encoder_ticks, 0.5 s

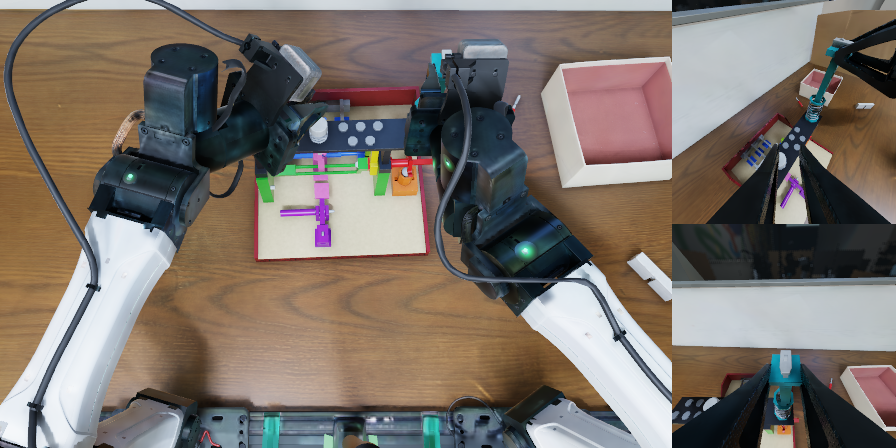R joints 35 72 66 -10 32 10, 381 -98 365, 97 2 -23, 2 -100 -1, 30. L joints -17 79 75 -26 30 16, 367 52 326, 58 -69 -44, -77 -64 0, 21. Camera 24 27 900, 32 0 -95, 0 -100 0
2446,2867,2803,1938,2407,2163,30,1849,2942,2901,1749,2393,2231,21

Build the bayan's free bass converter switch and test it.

2446,2873,2788,1941,2393,2170,0,1849,2942,2901,1749,2393,2231,22
